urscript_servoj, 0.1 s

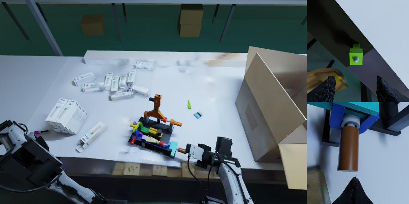R joints -14 66 30 -29 -40 -86, 253 -181 88, 47 54 -70, 88 -28 38, 0. L joints 57 115 98 -72 0 8, 207 558 102, 0 1 -100, 76 -65 0, 46. Camera -53 -8 872, 62 3 -78, 4 -100 -1
servoj([-0.2395, 1.1442, 0.5284, -0.5126, -0.6949, -1.4929]) # right
rq_move(255) # right
servoj([0.9997, 2.0156, 1.7077, -1.2481, 0.0013, 0.1352]) # left
rq_move(129) # left

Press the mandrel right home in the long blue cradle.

servoj([-0.2334, 1.1503, 0.5356, -0.5203, -0.6909, -1.4866]) # right
rq_move(127) # left
